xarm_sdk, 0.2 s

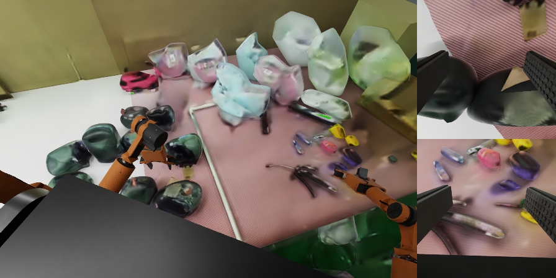R 625 -390 164, 75 1 -66, 2 -100 0, 73. L 384 356 150, 10 5 -99, 32 -95 -1, 73. Base. Head 20 53. Camera 56 21 910, 57 20 -80, 34 -94 0
right.set_servo_cartesian([625.3, -389.6, 164.2, -179.8, -48.9, 0.7])
right.set_gripper_position(850)
left.set_servo_cartesian([383.7, 356.4, 150.1, -179.3, -6.3, 18.3])
left.set_gripper_position(850)
base.move(0.0, 0.0, 0.0)
head.move(19.9, 52.7)

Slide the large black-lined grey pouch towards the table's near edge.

left.set_servo_cartesian([395.4, 331.8, 174.2, -179.2, -6.8, 30.1])
head.move(19.8, 52.6)
